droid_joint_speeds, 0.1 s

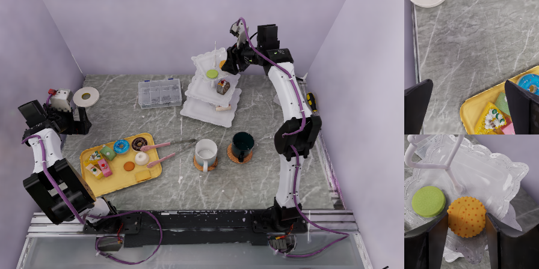R joints 10 123 131 -44 -38 -22, 529 -117 287, 53 72 -45, 80 -60 -2, 47. L joints 36 80 59 -23 33 28, 342 454 160, 80 -9 -59, -11 -99 1, 90. Camera -183 4 944, 52 -3 -86, -1 -100 2

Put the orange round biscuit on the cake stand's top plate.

[-0.01, 0.01, 0.14, -0.09, -0.01, -0.04, 0.35, -0.02, -0.28, -0.39, 0.13, 0.26, 0.15, 0.19]
